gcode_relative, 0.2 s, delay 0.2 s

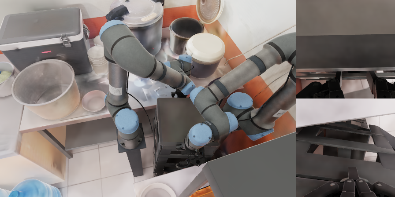R -170 31 132, 17 -4 -98, 7 100 -3, 0. L 132 -40 46, -48 10 -87, 21 98 0, 40. Camera -468 275 1067, 56 -10 -82, -19 -98 -1

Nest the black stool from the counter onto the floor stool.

T1 G91 G1 X-0.9 Y1.4 Z-4.0 A0.9 B-0.4 C-1.0 S0.0
T2 G91 G1 X-2.1 Y-2.1 Z-3.6 A0.5 B-0.4 C-1.1 S40.0
